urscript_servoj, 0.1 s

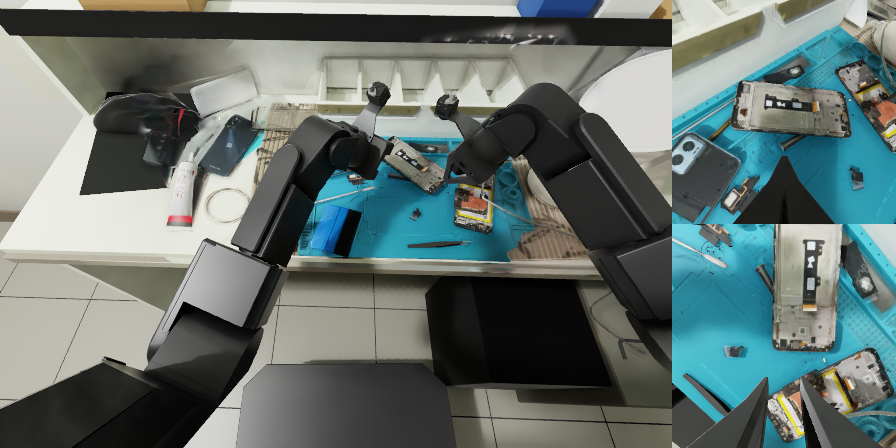R joints -30 30 28 -93 -45 17 89, 566 -189 84, 22 22 -95, 71 -71 0, 24. L joints 25 3 -23 82 23 -17 -62, 610 -61 83, 45 -61 -66, -70 -70 17, 0. Torso joints 80. Base. Camera 220 26 509, 50 0 -87, -1 -100 0
servoj([-0.5152, 0.5193, 0.4942, -1.6317, -0.7812, 0.2937, 1.5459]) # right
rq_move(193) # right
servoj([0.4365, 0.0546, -0.3987, 1.4282, 0.3959, -0.2989, -1.0810]) # left
rq_move(255) # left
set_torso([0.080])
set_base([0.000, 0.000, 0.0000])

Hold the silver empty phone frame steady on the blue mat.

set_base([0.009, 0.004, 0.0000])
